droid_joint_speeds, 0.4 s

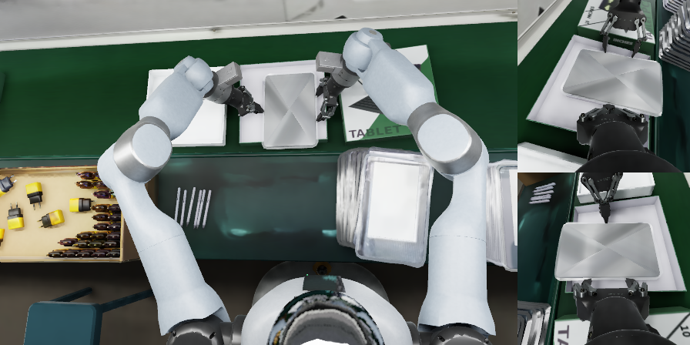R joints -154 -83 88 36 58 -14 -65, 606 9 16, -13 38 -91, 99 2 -13, 82. L joints 140 66 -57 -54 -87 1 53, 601 174 20, 1 -48 -88, -96 -25 12, 0. Camera 135 5 1192, 23 15 -96, 3 -99 -14

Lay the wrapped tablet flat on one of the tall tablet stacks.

[0.18, 0.08, 0.02, 0.18, 0.02, -0.11, -0.04, 0.22, -0.22, -0.05, 0.01, -0.14, 0.00, 0.09, 0.06, 1.00]
